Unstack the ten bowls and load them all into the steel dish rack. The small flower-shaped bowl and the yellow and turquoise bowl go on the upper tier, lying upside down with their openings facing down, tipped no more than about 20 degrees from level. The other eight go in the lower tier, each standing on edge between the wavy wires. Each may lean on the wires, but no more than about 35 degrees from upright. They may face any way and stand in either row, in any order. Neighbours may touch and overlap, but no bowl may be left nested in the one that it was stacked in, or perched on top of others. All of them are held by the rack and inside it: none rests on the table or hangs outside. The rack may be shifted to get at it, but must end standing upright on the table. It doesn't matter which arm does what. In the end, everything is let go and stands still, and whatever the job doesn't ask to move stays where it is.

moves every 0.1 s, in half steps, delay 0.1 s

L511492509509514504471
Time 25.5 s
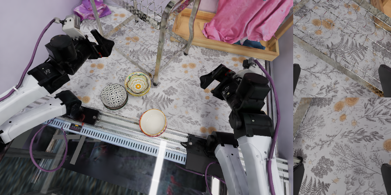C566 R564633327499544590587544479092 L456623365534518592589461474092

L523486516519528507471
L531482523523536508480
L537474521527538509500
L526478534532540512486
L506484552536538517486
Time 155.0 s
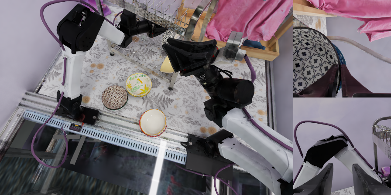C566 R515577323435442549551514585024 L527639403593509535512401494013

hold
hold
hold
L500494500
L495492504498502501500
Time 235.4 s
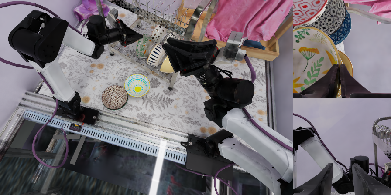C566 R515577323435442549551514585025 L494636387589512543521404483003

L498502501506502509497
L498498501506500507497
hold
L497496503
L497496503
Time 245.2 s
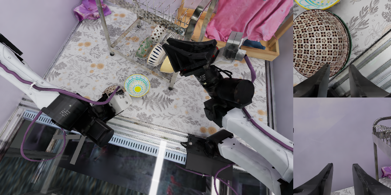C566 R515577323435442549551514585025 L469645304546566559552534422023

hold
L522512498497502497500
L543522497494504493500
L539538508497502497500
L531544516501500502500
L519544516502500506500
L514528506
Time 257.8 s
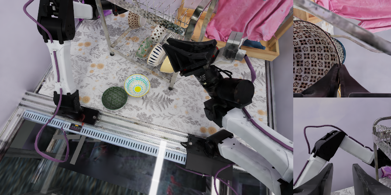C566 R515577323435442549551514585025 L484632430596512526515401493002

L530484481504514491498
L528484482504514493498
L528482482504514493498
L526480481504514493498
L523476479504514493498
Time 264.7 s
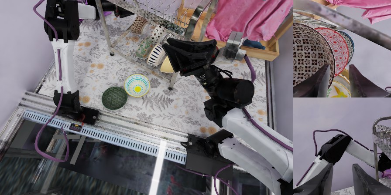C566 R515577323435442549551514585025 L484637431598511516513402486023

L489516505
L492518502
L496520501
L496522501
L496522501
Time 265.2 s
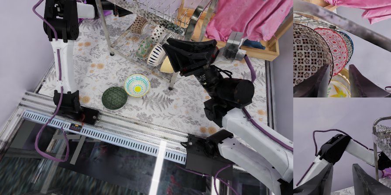C566 R515577323435442549551514585025 L483636432598511516513402486023

L496520501
L496520501
L498520501
L501520502
L500518500
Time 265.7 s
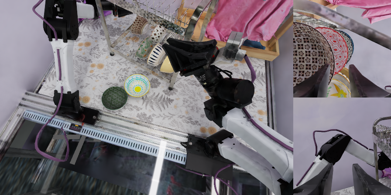C566 R515577323435442549551514585025 L483637432598511516514402486023

L500510500
hold
hold
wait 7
L475510492502496508500
L448522483502494516500
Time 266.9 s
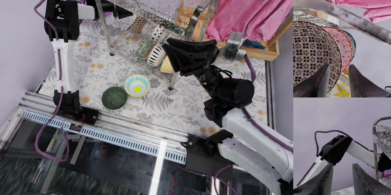C566 R515577323435442549551514585025 L483639432598512516514402488023

L438526480501492520500
L421512470504488524500
L419496462509484526500
L417492454510482530500
L441492466509486525500
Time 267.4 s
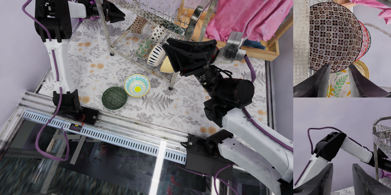C566 R515577323435442549551514585025 L470644429595523522526404488023

L442496462509488525500
L438506455505488526500
L426510441502486529500
L439502452502488524500
L437494451505488526500
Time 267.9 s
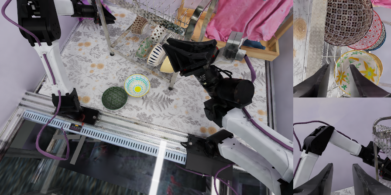C566 R515577323435442549551514585025 L457643422589534531540409486023

L438498447505488528500
L428502435502486531500
L443502445501490525500
L439500442501488527500
L441504435500488529500
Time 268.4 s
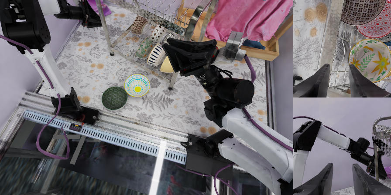C566 R515577323435442549551514585025 L445641415580545540554417486023

L435508422496484532500
L447504436497488526500
L464500429498488530500
L481506416497492534500
L489510406493492535500
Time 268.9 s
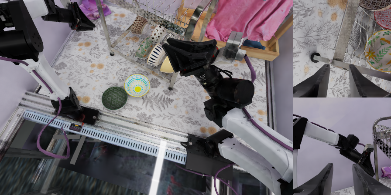C566 R515577323435442549551514585025 L435639404568556547567427489023

L498502401494490537500
L507502403494490537500
L515512396492488538500
L520514397490486538500
L523516401490484538500
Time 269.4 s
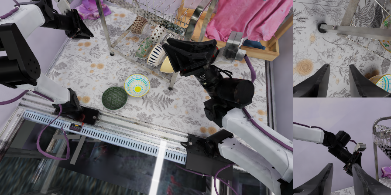C566 R515577323435442549551514585025 L436636387553568550582443491023

L524518406489482536500
L525520408491480534500
L523520409491476536500
L520520414492474533500
L522520419494476533500
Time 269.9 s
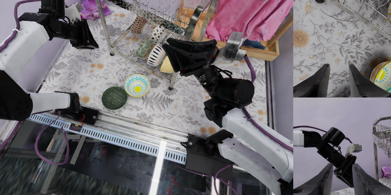C566 R515577323435442549551514585025 L444634370537576553592462491023

L523522425496476532500
L516524438495478528500
L519528439496480530500
L517528439498478530500
L511526449501480527500
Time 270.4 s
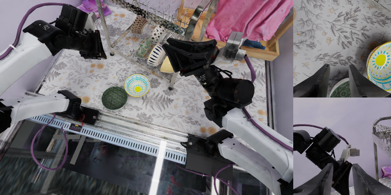C566 R515577323435442549551514585025 L454634355526580554597477489023

L514522446505482526500
L515518448507480527500
L515516455509480526500
L519512449511484524500
L516506452516482521500
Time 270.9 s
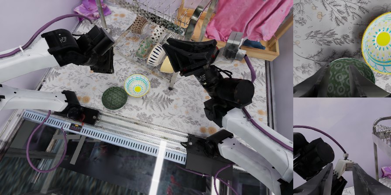C566 R515577323435442549551514585025 L463639341516584553598492484023

L518502445518484520500
L511500464516486514500
L512500468518486514500
L515500465520488513500
L530500450521496515500
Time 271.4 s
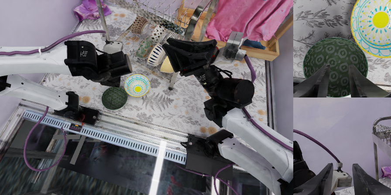C566 R515577323435442549551514585025 L469641329507583555598503483023

L526500460520498511500
L515512471520496513500
L509516479523496515500
L509522481521498517500
L510520483521500515500
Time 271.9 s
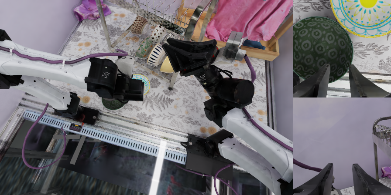C566 R515577323435442549551514585025 L475645318503581558597512477023

L508512492519500509500
L503504497519500507500
L502502499519500507500
L499498504518500505500
L498498507518500505500
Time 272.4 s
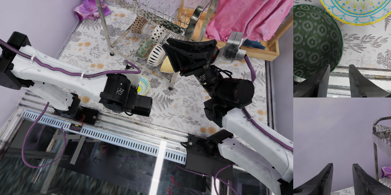C566 R515577323435442549551514585025 L478649313500580560595519475023

L498498507518500505500
L499498504519500507500
L501500504519500507500
L496496507518500505500
L494492514518498503500
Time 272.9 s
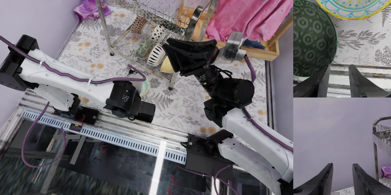C566 R515577323435442549551514585025 L479651310499579561594522473023

L492488517518498503500
L490488517516498504500
L490488517516498504500
L490490517516498504500
L492490517515500502500
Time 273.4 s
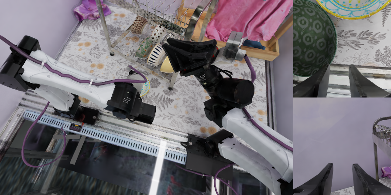C566 R515577323435442549551514585025 L479651311498578562594523474023

L495494512511500501500
L498494509506500500500
L499498504
hold
hold
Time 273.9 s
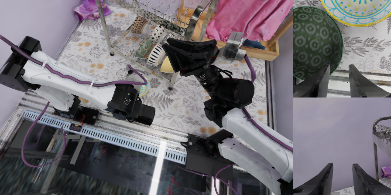C566 R515577323435442549551514585025 L478650312498574567594525476023

hold
L511516509499502498500
L520530521499502496500
L512544530500502500500
L495552536502500506500
L484550531501500510500
L489534520500502506500
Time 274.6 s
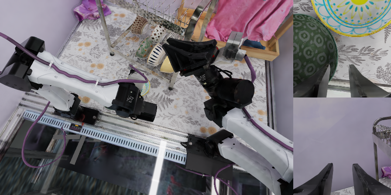C566 R515577323435442549551514585025 L480654316497574567594524477023

L495522512
L498522509
L499530511500504500500
L494528510
L492530510
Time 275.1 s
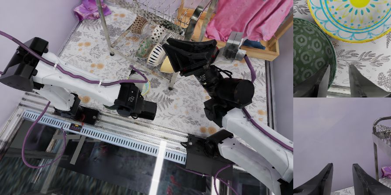C566 R515577323435442549551514585025 L480657317498574567594524477023

L490528509
L488528509
L484530511500502506500
L482528511500502508500
L480530510500502508500
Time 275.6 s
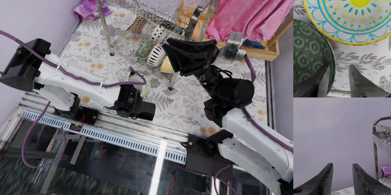C566 R515577323435442549551514585025 L480660317498574567594524476023

L482524509500502506500
L486520508
L489514507
L489512507
L489512507
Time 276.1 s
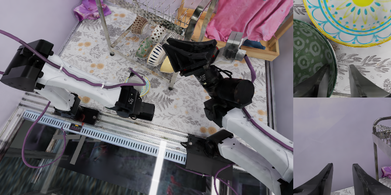C566 R515577323435442549551514585025 L479662318498574567594525476023

L488512508
L489510505
L494506502
hold
hold
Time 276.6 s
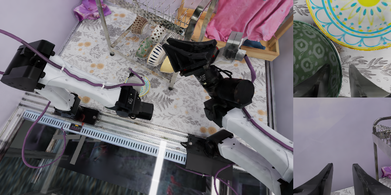C566 R515577323435442549551514585025 L477663319496574567593527476023

hold
L500500500500498500476
L500500500500498500476
L500500500500498500485
hold
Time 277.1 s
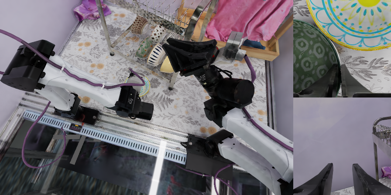C566 R515577323435442549551514585025 L477663319496574568593528475004

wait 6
L499494498500498500496
L496488499501498502496
L492474500499500504496
L490462501500500506496
L498442499499502502496
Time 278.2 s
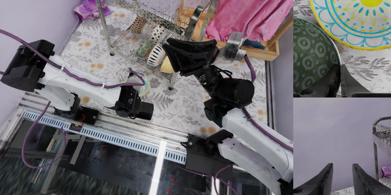C566 R515577323435442549551514585025 L476663319495573568593528477004

L508422498499502498496
L505432496
L498446499
L486466502
L482474503502504506497
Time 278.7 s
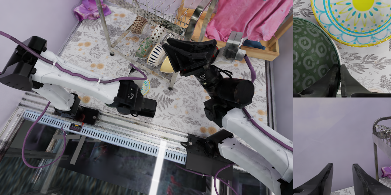C566 R515577323435442549551514585025 L479656318496574567594525477003

L488476501
L490476503
L492478502
L496482501
L500490500
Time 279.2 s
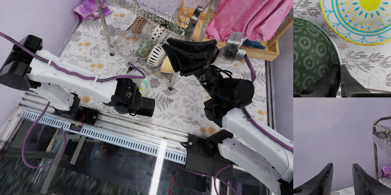C566 R515577323435442549551514585025 L478654319496574567594526477003

hold
hold
hold
hold
hold
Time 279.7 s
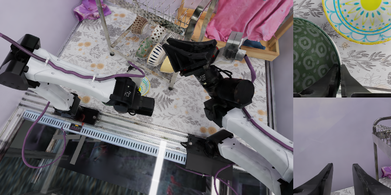C566 R515577323435442549551514585025 L477653319496574567593527476003

L493488506498502501496
L486474510496502501497
L474456528491504498497
L464440541489504497497
L456434560482504488496
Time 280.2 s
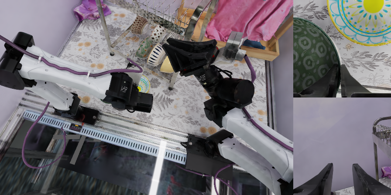C566 R515577323435442549551514585025 L476649321497575566593526475003

L453436569479508483497
L455448570478508479497
L460462565480510479497
L474480551482514480497
L482488548483514478496
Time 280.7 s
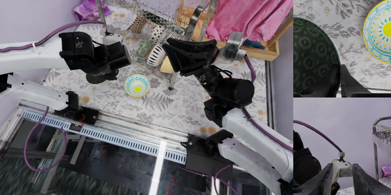C566 R515577323435442549551514585025 L464633336505580560597510478003

L487486551484512473496
L495484551488510470497
L497484557491510467497
L502482562492512465497
L510482559495512466497
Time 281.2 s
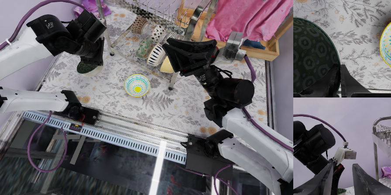C566 R515577323435442549551514585025 L454630347511584553598499482003

L508476568501512465496
L512468573506512461497
L509458587509510456497
L503452601511506458497
L506450606513510457497
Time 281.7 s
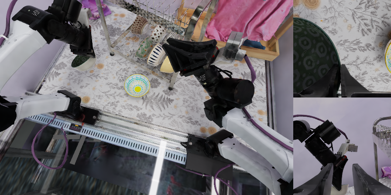C566 R515577323435442549551514585025 L444629356518586547598485490003

L505452609516510458497
L516458587517512464496
L514458589519512464497
L512456596519512464497
L506454612516510460497
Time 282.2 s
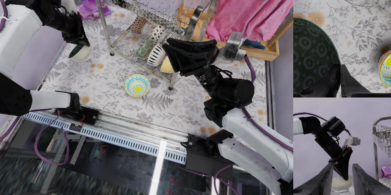C566 R515577323435442549551514585025 L438626368527585546596472496003

L499456625516508460496
L505458625518510460497
L510458620518512458497
L518458619517512456497
L525460622514512453497
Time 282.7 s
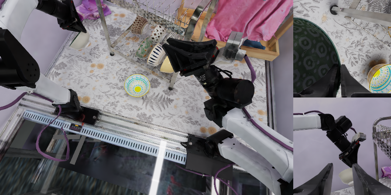C566 R515577323435442549551514585025 L433624386537581545591458500003

L532464618512512453497
L547462612511514449496
L560456606508514446497
L566452598507512444497
L579448590505512441497
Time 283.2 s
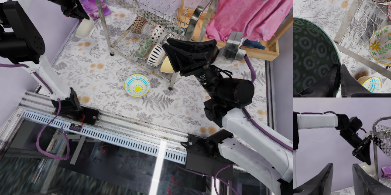C566 R515577323435442549551514585025 L435623405552575542582443499003

L588450580500512438497
L581450563501512444497
L596446555499516442497
L606442546496518439496
L593440537499518444497
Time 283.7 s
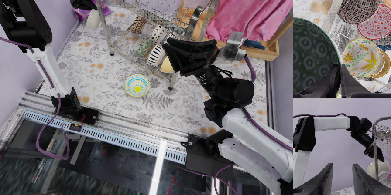C566 R515577323435442549551514585025 L444622418566565537569428502003

L599442527495520443497
L602440518492524440496
L607442506489528437497
L612448492486534435496
L600458464485536438497
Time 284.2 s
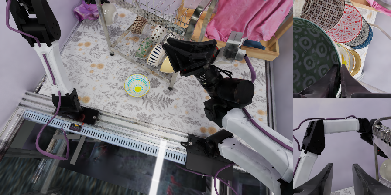C566 R515577323435442549551514585025 L458619422580552528553415505003

L585466448486536440497
L563490435486534448497
L545506430487530454497
L531488440495524460497
L527480449502520462497
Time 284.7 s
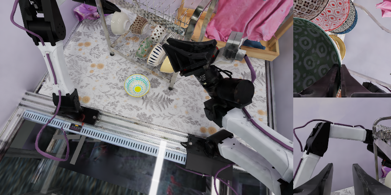C566 R515577323435442549551514585025 L469628415591540511539409514003

L525466456507520465497
L524458460509520466496
L524458460508520467497
L522462461506518467497
L519464462504516470497
